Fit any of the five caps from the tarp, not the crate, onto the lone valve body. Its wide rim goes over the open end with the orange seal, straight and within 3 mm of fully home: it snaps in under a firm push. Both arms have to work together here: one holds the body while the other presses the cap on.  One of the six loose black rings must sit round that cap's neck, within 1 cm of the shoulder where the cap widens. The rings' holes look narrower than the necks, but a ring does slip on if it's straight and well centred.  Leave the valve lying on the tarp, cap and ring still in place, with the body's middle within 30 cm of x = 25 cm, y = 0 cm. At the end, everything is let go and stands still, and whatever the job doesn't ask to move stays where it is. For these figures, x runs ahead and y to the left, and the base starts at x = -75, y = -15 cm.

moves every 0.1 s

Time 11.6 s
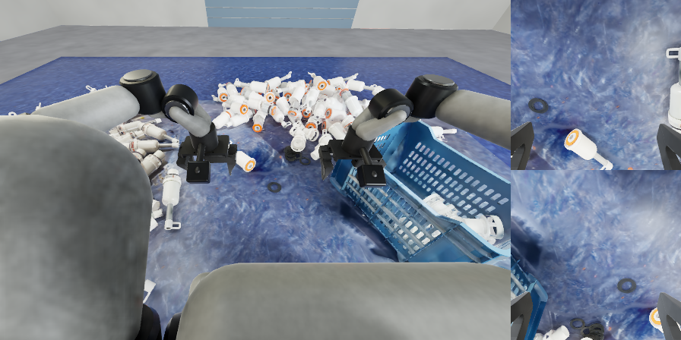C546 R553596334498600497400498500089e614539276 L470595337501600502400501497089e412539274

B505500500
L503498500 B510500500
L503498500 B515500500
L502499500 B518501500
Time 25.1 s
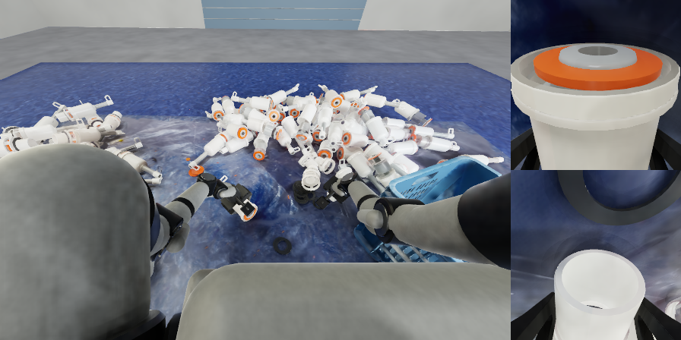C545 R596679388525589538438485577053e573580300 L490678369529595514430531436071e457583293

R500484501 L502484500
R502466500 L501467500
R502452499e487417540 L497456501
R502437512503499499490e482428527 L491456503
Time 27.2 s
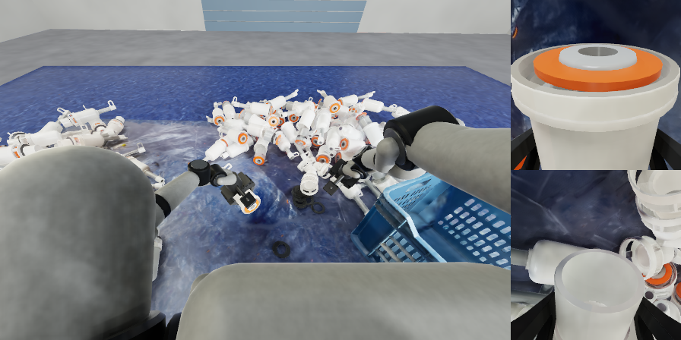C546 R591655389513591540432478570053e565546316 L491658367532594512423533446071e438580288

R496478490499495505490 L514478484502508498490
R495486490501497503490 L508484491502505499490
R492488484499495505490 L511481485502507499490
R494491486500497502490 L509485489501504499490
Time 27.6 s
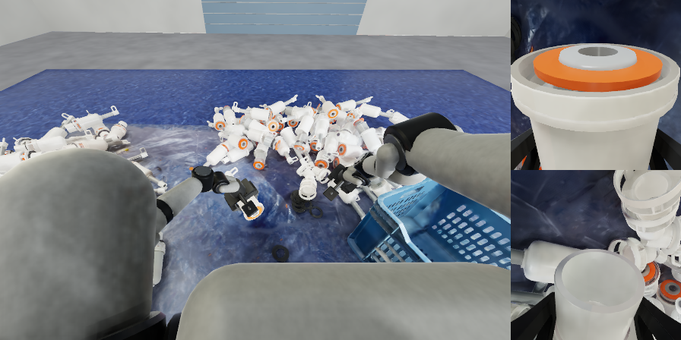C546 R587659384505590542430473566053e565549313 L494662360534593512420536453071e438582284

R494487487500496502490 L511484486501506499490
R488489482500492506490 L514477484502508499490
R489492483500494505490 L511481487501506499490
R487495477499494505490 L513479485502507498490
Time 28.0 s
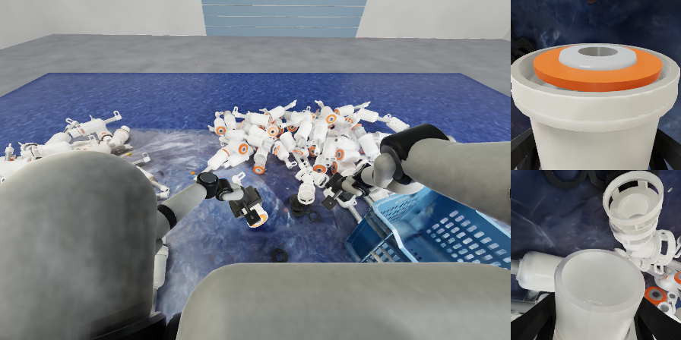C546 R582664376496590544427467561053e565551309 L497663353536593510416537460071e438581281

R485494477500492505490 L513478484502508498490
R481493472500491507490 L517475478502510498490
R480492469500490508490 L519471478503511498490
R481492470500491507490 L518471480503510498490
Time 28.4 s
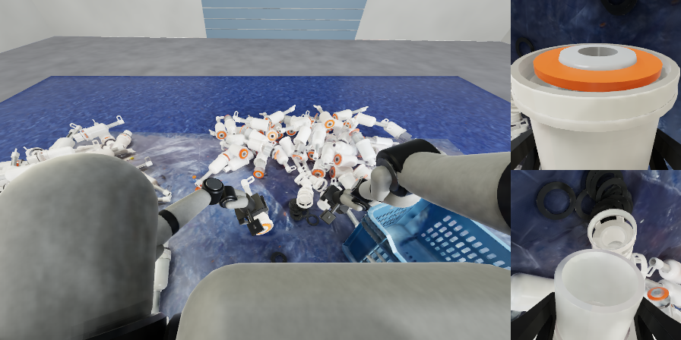C546 R578672369482588545424459550053e568558309 L507665348540591508413541472071e441583282

R481492469499491508490 L509481488502506499490
R478493470496491507490e500487494 L503490495
R487495480497494504490e504493490 L502495498
R495494490502497503490 L503496497
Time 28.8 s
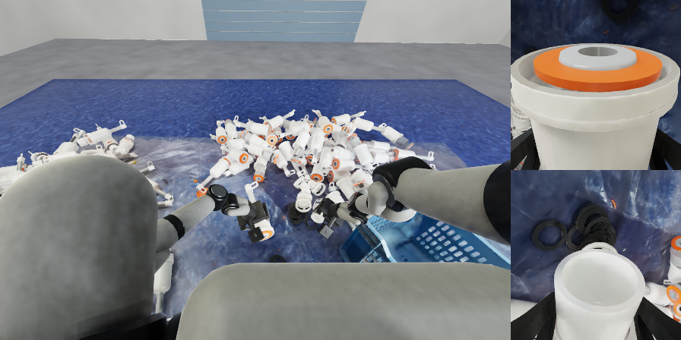C546 R568682360470586541422453542053e567567304 L505674343540591508412541476071e442586280

R495493488502497504490 L503493500
R487497475497493508490 L503492501
R489494478500495506490 L503495500
R490492473501494506490 L501500498e501499499
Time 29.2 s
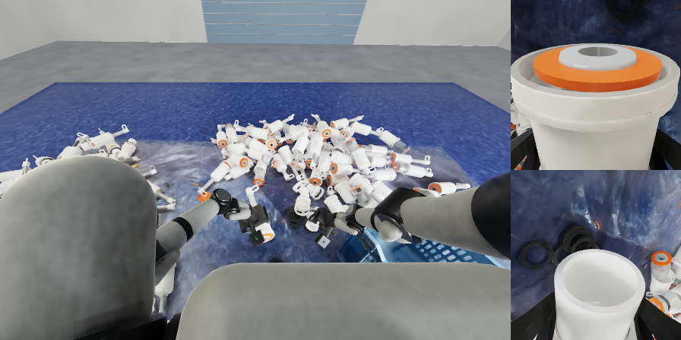C546 R557693354460583538423447536053e566580297 L500682345541591508412542476071e441591282

R493493476503494505490e538491479 L499505498e499506498
R487491471502491508490e549492477 L500508497e498506500
R487495462500490508490e547497476 L502506497e497505501
R494499469500492505490e535502480 L499503499e495504501
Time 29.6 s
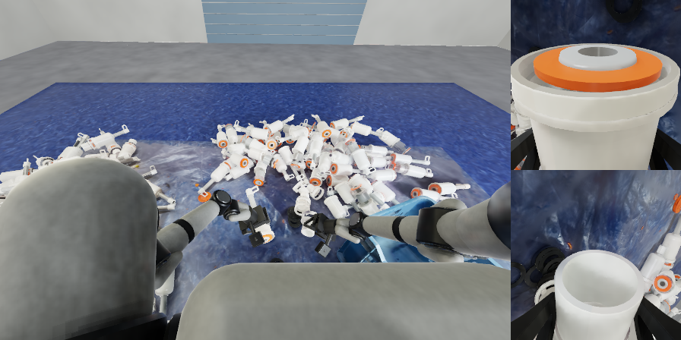C546 R549690346446576537426437523053e579581288 L500684345541591508412542476071e442593281

R490501469499492506490e529508478 Le494503501
R482498468499490508490e528513473 Le493503501
R482498469499491508490e523515473 Le493503501
R482501464498491508490e519523464 Le493503501
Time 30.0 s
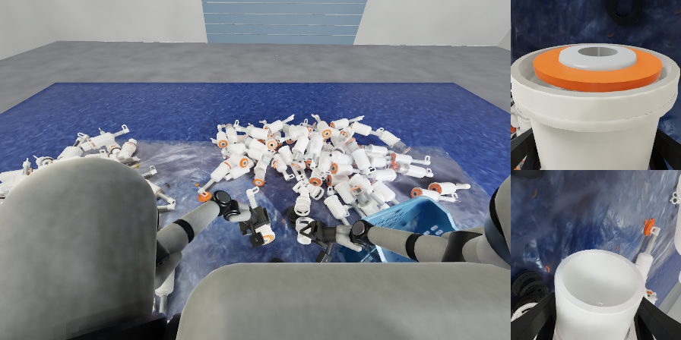C546 R542686337434569531431429512053e588586277 L501684344542591507413542476071e441593281

R483503464499489508490 L498502501
R484505466499491507490 L498500504
R477510454496490508490 L498498504
R474508455497488510490 L499499502
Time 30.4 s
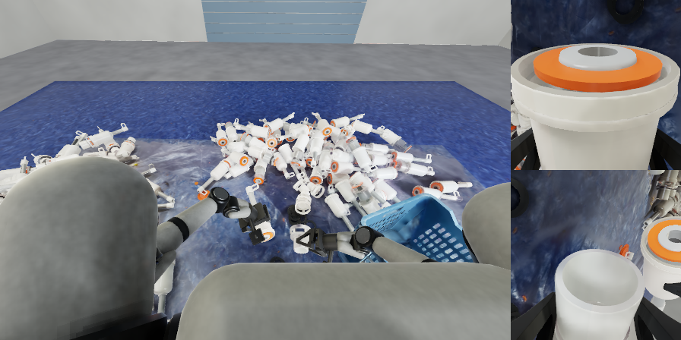C546 R542678330424561522438422503053e600592265 L508677349542591508413542475071e445589284

R482504471500490508490 L499504499
R483505470499491506490 L501505495
R491508479499493506490 L502500498
R487505478499493506490e508528485 L501496500
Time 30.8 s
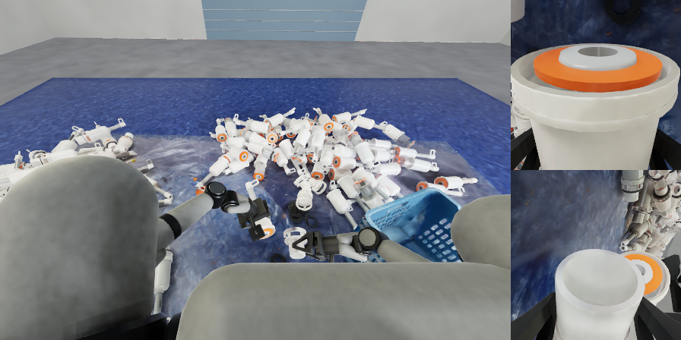C545 R535666318418555514444417495053e602591253 L506668344541591508413542475071e439586279

R492507483499494506490 L500496499
R489507481499493506490 L500497497
R486505477499493505490 L501497497
R488504481500493506490 L501496498
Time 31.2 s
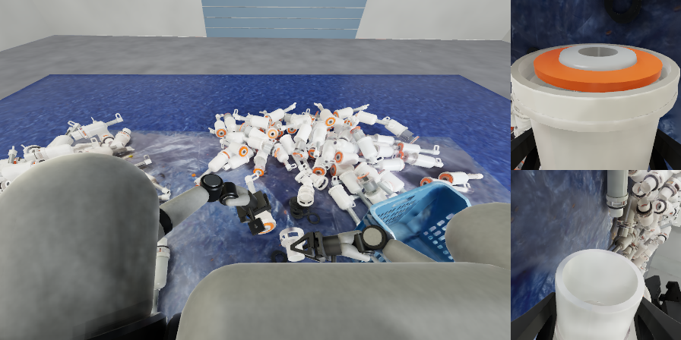C546 R531657312413549508450414490053e606591248 L507660345541591508413542476071e436584280

R485504476499492508490e503532485 L501495499
R486504477499493506490 L501496498
R489506481499494506490 L500497498
R488506479499492507490 L500498497
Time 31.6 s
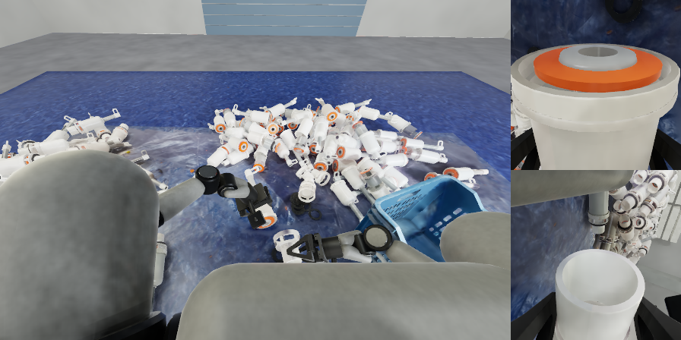C546 R527648303410543502457411486053e606592241 L508651343541591508412542476071e432581278

R482503474499490506490 L500497499
R483503478500491508490 L500496499
R491506486499494507490e497538490 L501496499
R492507497500496505490e496537499 L500496498
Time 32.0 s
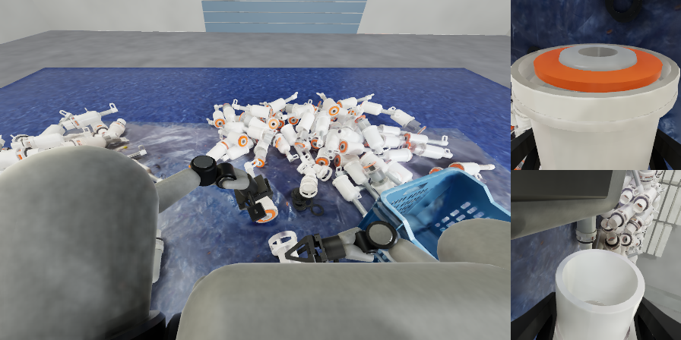C546 R525636297407537494465408482053e608590239 L510640344541591508413542476071e431574278

R484503501500495506490 L500497498
R485504511499495504490 L500496499
R490502526 L500494499
R496499520 L501492499
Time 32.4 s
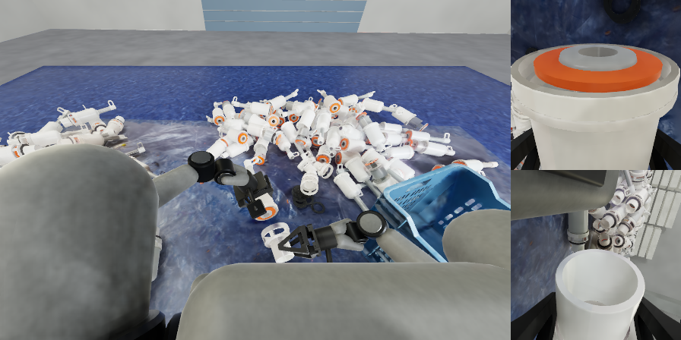C546 R521630307406533490469407481053e604592248 L510633347541591508413542475071e430569281

R495498514 L501494500
R495500512 L500497500
R495502514
R494498515
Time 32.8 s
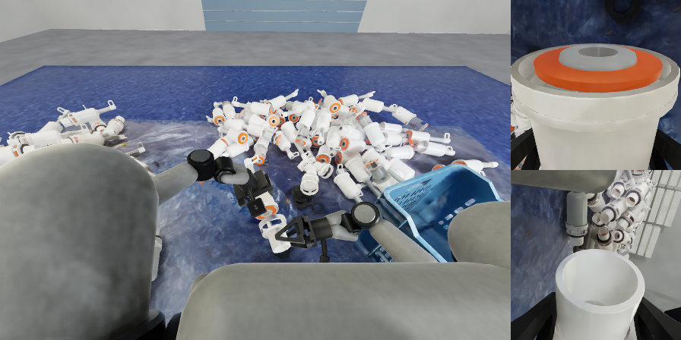C546 R519629313406533490470407481053e601593253 L510631347541591508413542476071e430568282

R496500507
R497501504
R497502504e501500509
R497502504
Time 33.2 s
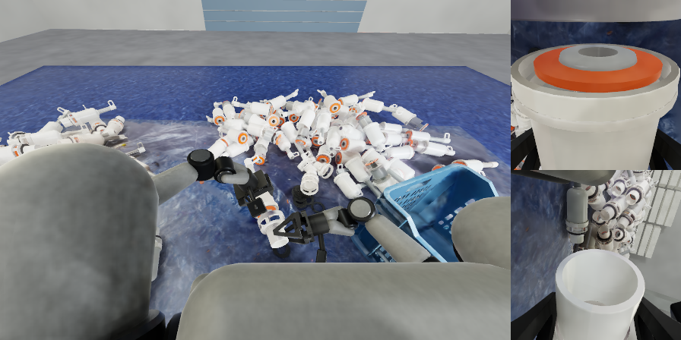C546 R518629316406533489470407481053e600593256 L510631347541591508413542476071e430568282

R498500504
R498501505
R498502504
R498501504
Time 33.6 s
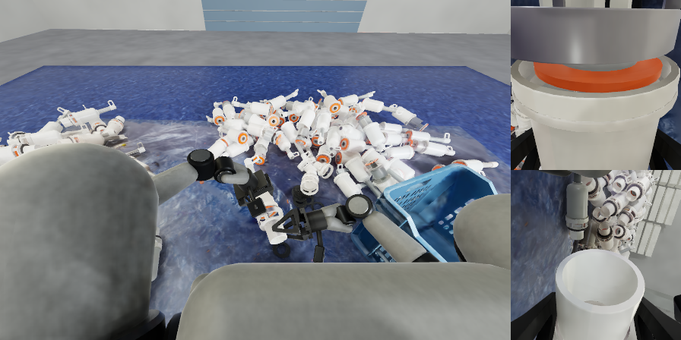C546 R518629318406533490470407481053e599594258 L510631347541591508413542476071e430568282

R498501501
R498501499
R499502498
R499502498
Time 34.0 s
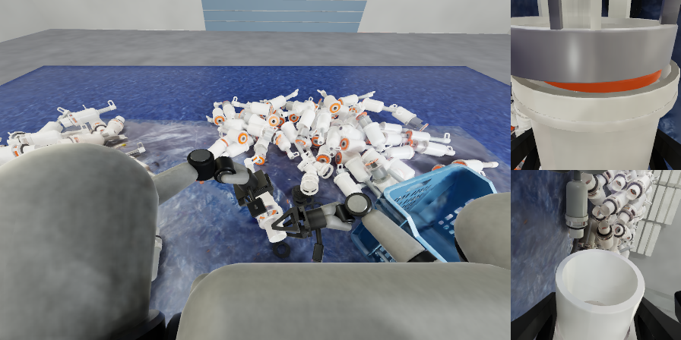C546 R518629319406533491470407481053e599594259 L510631347541591508413542476071e430568282

R499502498
R499502497
R499502497
R499502497
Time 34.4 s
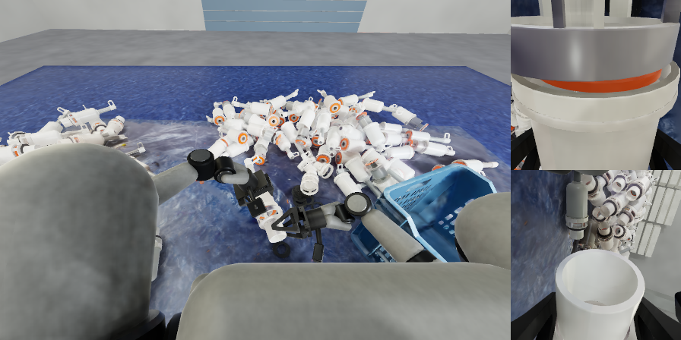C546 R518629319406533490470407481053e598594259 L510631347541591508413542476071e430568282

R499502498
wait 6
R498501500
R497501500
R497501502
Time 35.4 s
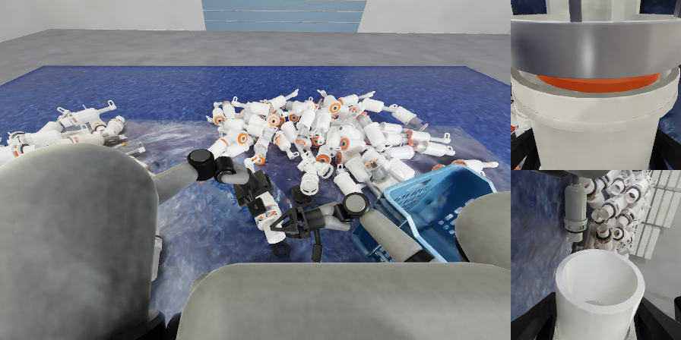C546 R516629319406532488470406481053e598594260 L510631347541591508413542476071e430568282

R498501505
R499501507e503496508
R498501507e503495509
R499500508
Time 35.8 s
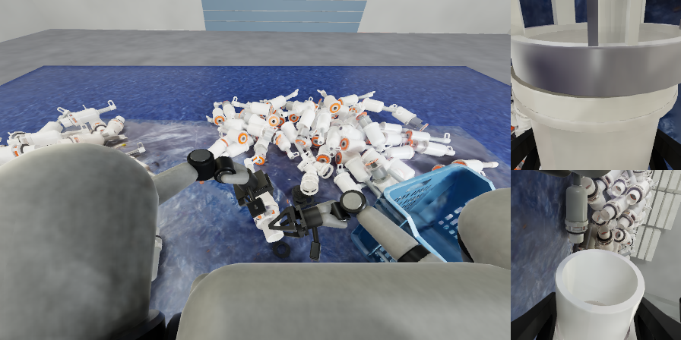C546 R516630320406533487470407481053e598593262 L510631347541591508413542475071e430568282

R499499510
R499500507
R500499506e503497504 L501501499
R501499506e505496504 L502501499
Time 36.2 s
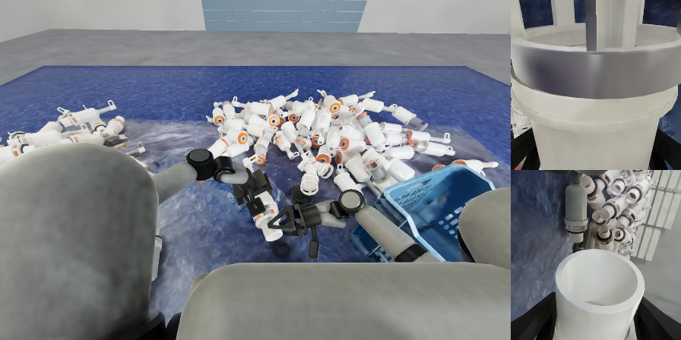C546 R515630321406533487470406482053e597594263 L509631347541591508412541475071e430568281

R502499505e505496504 L502501499
R502499506 L502501499
R501500505 L501502498
R501500504e503498502 L501502498
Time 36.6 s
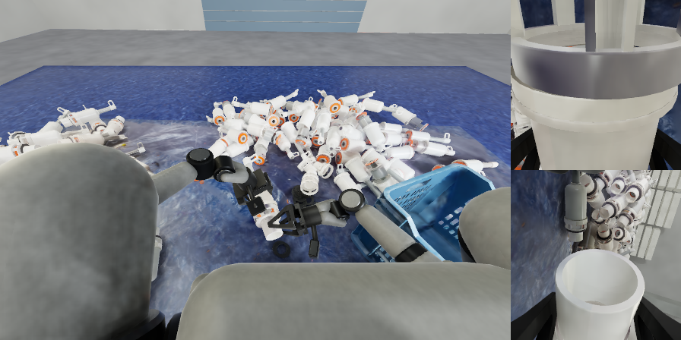C546 R515630321406532487470406482053e597594263 L509631348541591509413542475071e430568282

R501501502e505496503 L501502498
R501501502e505496503 L501502498
R500500503 L501502498
R500500502 L500502498
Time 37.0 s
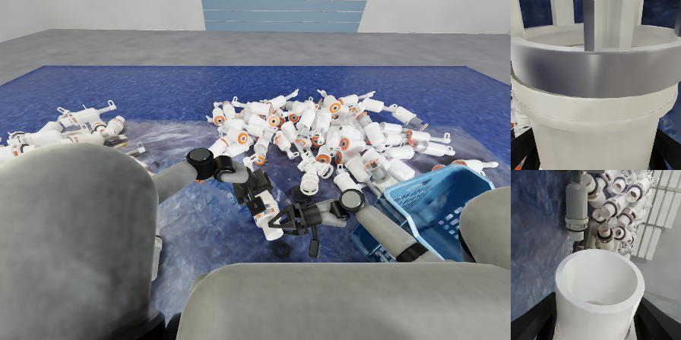C546 R515630321406533488470406482053e597593263 L509631348541591509413542475071e430568282

Re502498502 L500502498
Re504497503 L500502498
Re504497503 L500502498
Re504497503 L500502498
Re504497503 L500502498
Re504497503 L500502498
R502500498 L500502498
R503500495 L500502498
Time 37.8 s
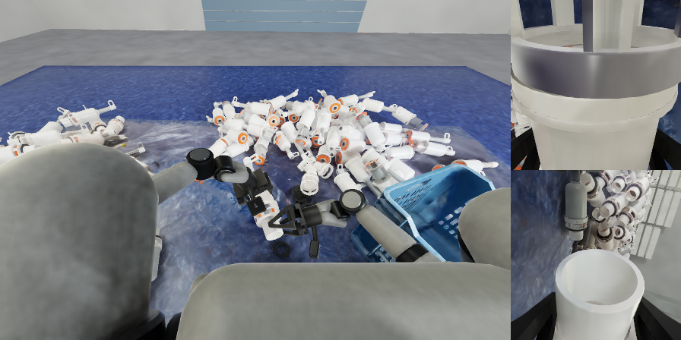C546 R516629321406532489470406481053e597594263 L510631348541591509413542475071e430568282

R502500494 L500502498
R501501495e506496500 L499502501
R501500497e507495502 L498503501
R499499500 L498503502
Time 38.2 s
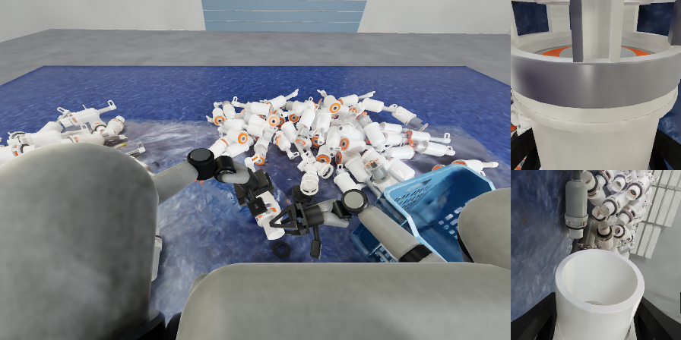C546 R516629321406533489470407480053e598593262 L510630347542591508413542476071e430568282

R499499501 L498503502
R498501501 L498502501
R497502503e502497507 L498501501
R498501502e503496507
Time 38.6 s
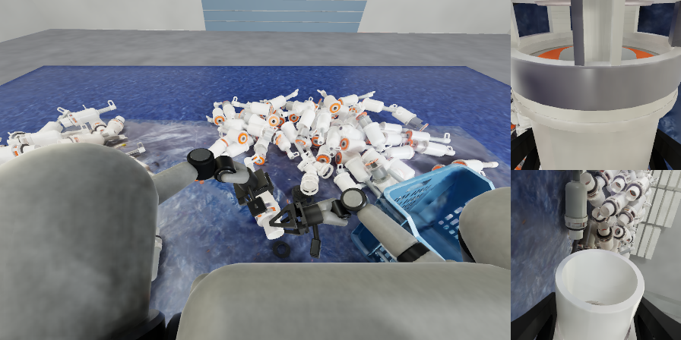C546 R516629322406533488470407481053e598593263 L510631347541591508413542475071e430568282

R499501502
hold
Re503498502
Re504497502 L501502499
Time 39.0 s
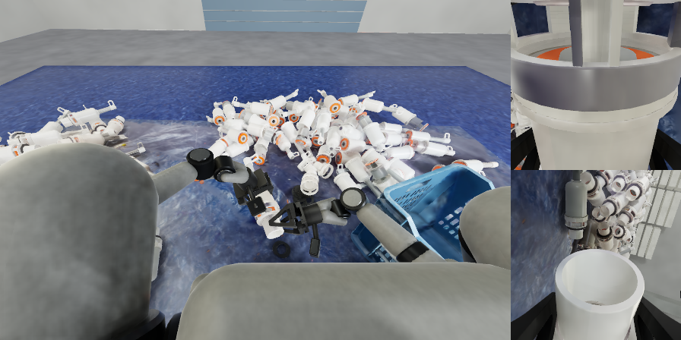C546 R516629322406533488470406481053e597593264 L510631348541591509413542475071e430568282

Re504497502 L501502499
Re504497502
Re504497502 L500502499
Re504497502
Re504497502
Re504497502
Re504497502
Re504497502
R500500502
R500499505502500501490
R498498509503500501490
R498498511504500501490e500505507
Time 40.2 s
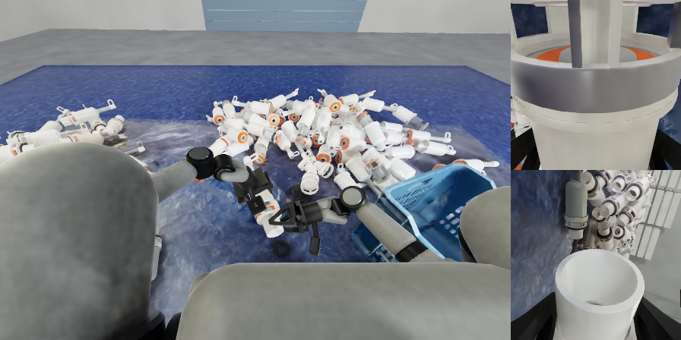C546 R516628323406533488470407481053e597594264 L509630348541591509413542475071e430568282

R498496511503500501490 L501500498
R498494512504500501490 L502499498
R498494514504500502490 L503499496
R498494515505501502490 L504500496
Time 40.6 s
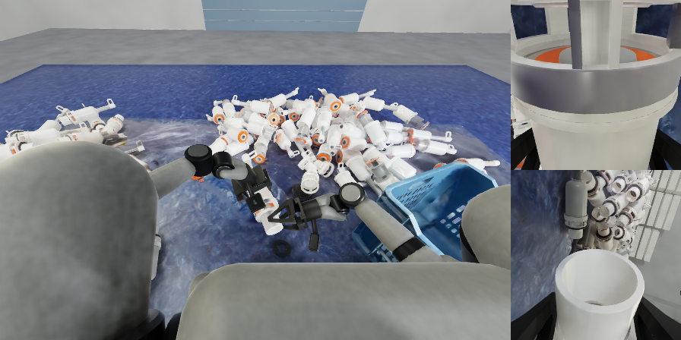C546 R513630325406532486471407479053e594597267 L506631350540591511413541474071e427569282

R499494514504501502490 L505500494
R499494514504501501490e504501510 L506500493
R499493515504501501490e503498510 L506501492
R499492515504502501490 L506500492498502498490
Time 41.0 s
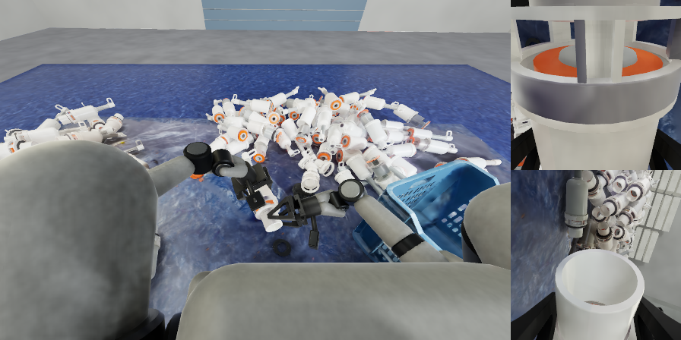C546 R513628326407533486471407478053e594596268 L506629350540591511413542473071e427568282

R499493512504502502490 L504501493
R500493511504502502490 L505502492
R500494510503502502490 L505502491
R500494510503501501490e504498505 L505502491
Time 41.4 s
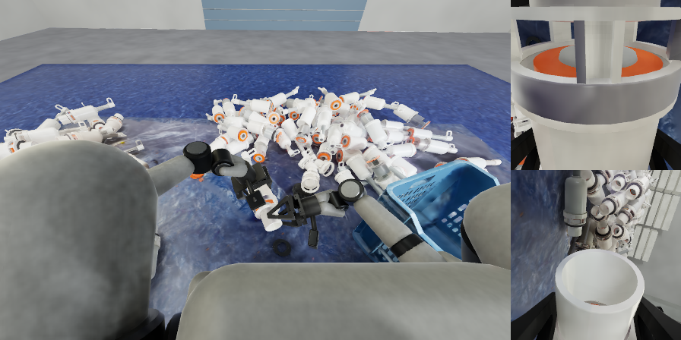C546 R512628326406532486471407478053e594596268 L506629351540591511413542473071e427568282

R500494510504501501490e504498506 L505503491498502499490
R500494510504501501490 L505502491
R500494510504502502490 L505502491
R500494510504502502490 L505502491
R500494510504502502490 L505502491498502499490
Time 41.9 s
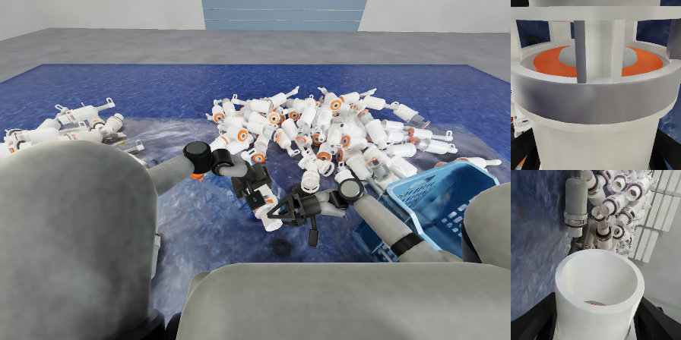C546 R512628326407533486471407478053e594596269 L506629351540591511413542473071e427568282

R500494510504502502490 L505502491
R499494510503501502490 L505502491498502499490
R500494510503501501490 L505502491498502499490
R500494510504502501490e503497505 L506502491498502499490
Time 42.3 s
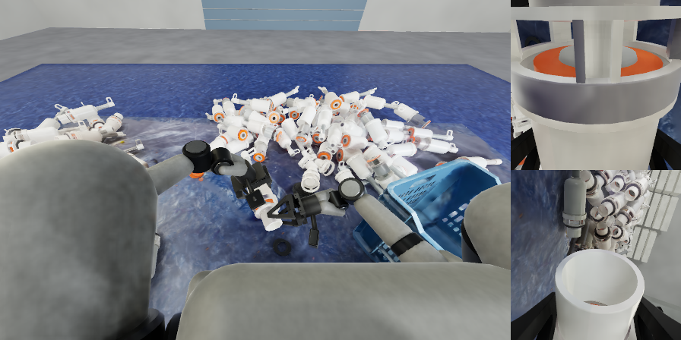C546 R510627322406532486472407479053e592596264 L504628346540591511413542474071e424568278

R500493510504502501490e503495504 L506502492498502499490
R500492511504502501490 L506501492498502499490
R500493511504502501490 L504501491
R499493510503502501490 L504502491
R499493510503502501490 L505502491498502499490
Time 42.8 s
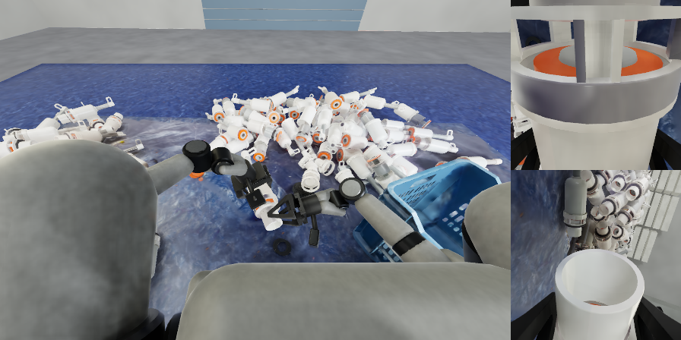C546 R511626322406532486471407478053e593595264 L504627346540591511413542474071e424567278

R501494504502502500490 L506501491498502499490
R502496498500502500490 L505502491498502499490
R502496498 L505502492
R501499496499502501490 L503503493
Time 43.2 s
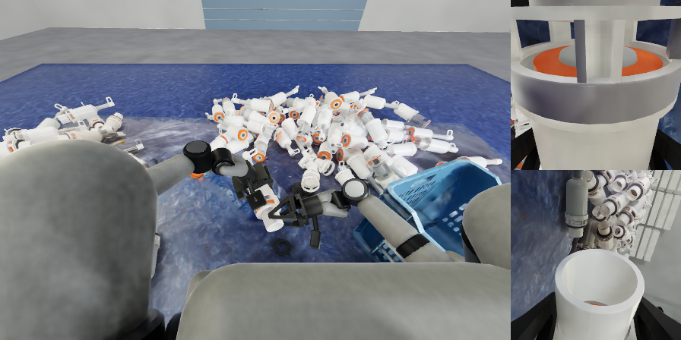C546 R511626321406533487470407480053e594595262 L505627345541591510413542474071e424568278

R501499495499502500490 L502502495
R501500494 L501501497
R501500495499501500490
R501500494
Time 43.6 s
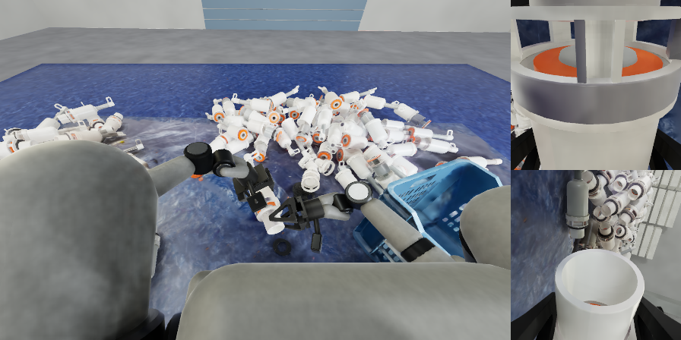C546 R512626319406533488469407481053e595594260 L506628343542591508413542475071e425568278

R502500493 L499500502
R502500492 L499500503
R501500492 L498501504
R500500492 L497501504
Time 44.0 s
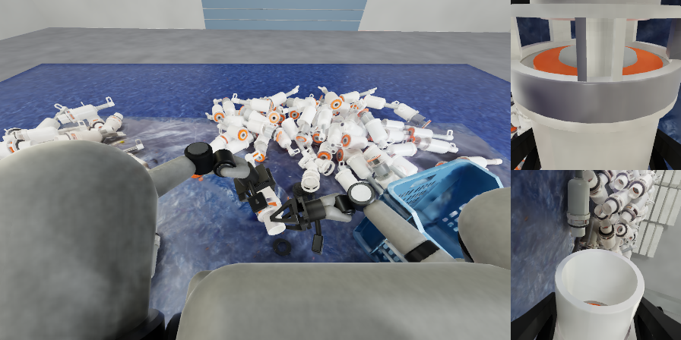C546 R512626318406534490468407481053e596594259 L507627343542590508413543476071e425568278

R499500492 L498500503
R498499494 L498500503
R498499494 L498501503
R498499494 L498501502
R498500494 L498501502
R498499494 L498501501
R499499496 L498502501
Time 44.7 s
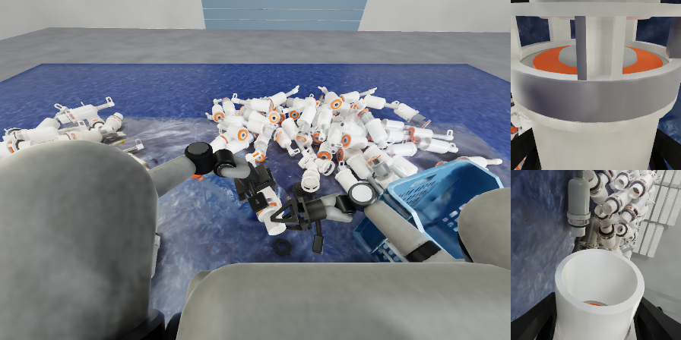C546 R513625318406534490468407480053e597594259 L507627343542590507413543476071e425568278

R498499497 L498502501
R498499498 L498502501
R499500497 L498502501
R499500497 L498502501
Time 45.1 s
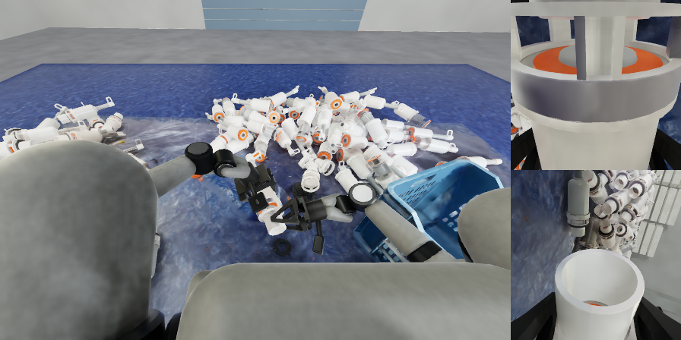C546 R513625318406534490468407481053e597594258 L507627342543590507413543476071e425568278

R499500498 L498502502
R499500498 L498502502
R499501498 L498502502
L497502502
L497503502
L497502502
L497502502
R500501499500499500534 L497502503
R500501499500499500534 L498502503
R500503500500500500530 L498502503
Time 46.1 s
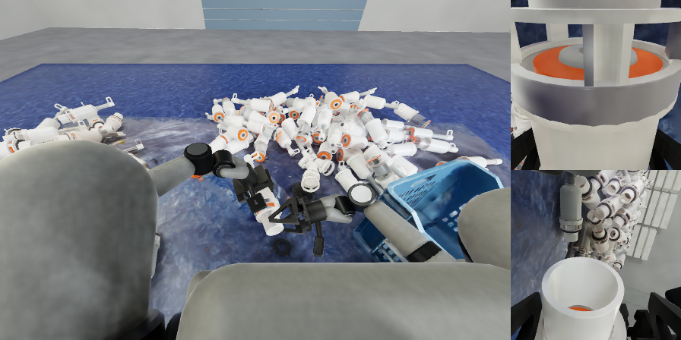C546 R512624316406531487472406481080e597594258 L505628343541591507412541475071e424568278

R504508505501502497509 L503498501
R504507505501502497500 L504497500
R503506504 L503498500
R502505503 L502499500
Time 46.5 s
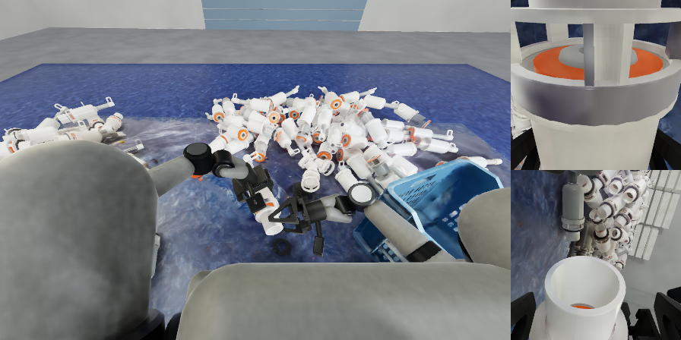C546 R512624316406532488471406480085e597593258 L505628343540591508412541475071e424568278

R516500499
R529495495
R534492491
R524496492497503497495
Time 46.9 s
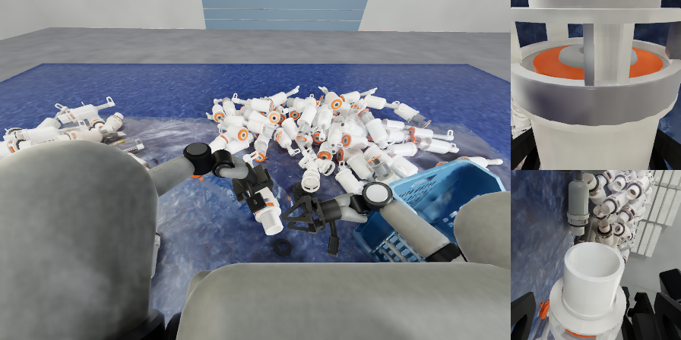C546 R522622316406534490468407481084e603590255 L505628343540591508412541475071e424568278

R517502494495506493495
R509510499494508488500
R504514503494510486500
R500514504494510486500 L495503501498493498490
